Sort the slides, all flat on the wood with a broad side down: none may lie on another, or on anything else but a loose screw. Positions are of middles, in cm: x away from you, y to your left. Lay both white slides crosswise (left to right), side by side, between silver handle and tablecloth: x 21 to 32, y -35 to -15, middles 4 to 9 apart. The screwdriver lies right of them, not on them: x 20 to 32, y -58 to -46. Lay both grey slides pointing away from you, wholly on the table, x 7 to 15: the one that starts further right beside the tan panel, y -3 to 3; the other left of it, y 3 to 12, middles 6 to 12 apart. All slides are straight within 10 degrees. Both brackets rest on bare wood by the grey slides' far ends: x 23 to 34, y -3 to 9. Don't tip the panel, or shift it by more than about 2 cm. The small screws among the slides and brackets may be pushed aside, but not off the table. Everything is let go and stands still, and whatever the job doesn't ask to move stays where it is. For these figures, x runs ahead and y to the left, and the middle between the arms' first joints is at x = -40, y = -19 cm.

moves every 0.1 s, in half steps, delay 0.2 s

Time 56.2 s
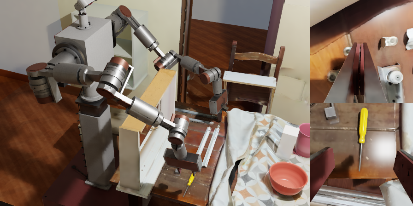C535 R537795540522592532593491463060e457675530 L596821672516598490447500415000e525749735

hold
hold
hold
hold
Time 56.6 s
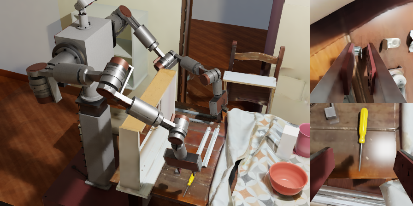C535 R537795540522592532593491463060e457675530 L596822672516598491447500415013e525749735

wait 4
L500486500
L500472500
L494442502
L489418506
L477418513500500500540
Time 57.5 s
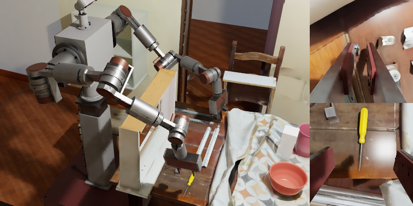C535 R537795540522592532593491463060e457675530 L595818672515598491447500415013e525749736

L462422520500500500540
L469446515500500500528
L483470511500500500508
L491486505
